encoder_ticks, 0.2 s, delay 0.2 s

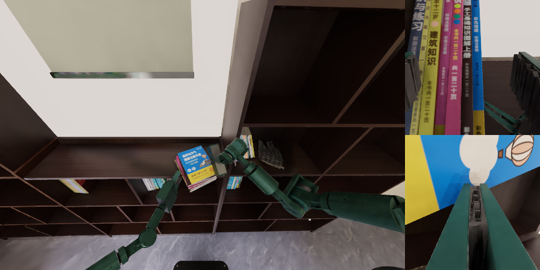R joints -57 94 60 -82 -8 81 -63, 565 -62 474, 59 11 -80, 75 29 60, 0. L joints 86 102 -60 -66 -58 -32 -28, 479 125 440, 94 -33 0, 0 -1 100, 60. Torso joints 395. Base. Camera 57 -2 1117, 75 0 -66, 0 -100 1
1399,3123,2726,1121,1959,2972,1335,0,3029,3207,1368,1293,1393,1678,1732,60,395,0,0,2048

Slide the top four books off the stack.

1396,3123,2725,1125,1955,2963,1337,0,3029,3207,1368,1293,1392,1678,1732,58,395,0,0,2048
